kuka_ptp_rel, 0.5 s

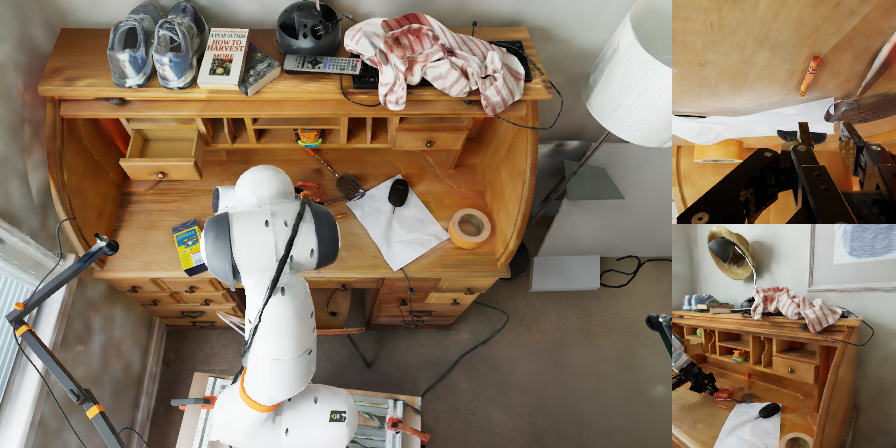R joints 4 34 14 -118 -82 119 147, 590 17 71, 34 -72 -61, 91 42 2, 28. Camera -31 -91 1218, 45 5 -89, 11 -99 0

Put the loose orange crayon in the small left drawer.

PTP_REL {A1 -0.63, A2 -0.01, A3 0.58, A4 -0.18, A5 -0.51, A6 -0.01, A7 0.41}
GRIP(28.0)
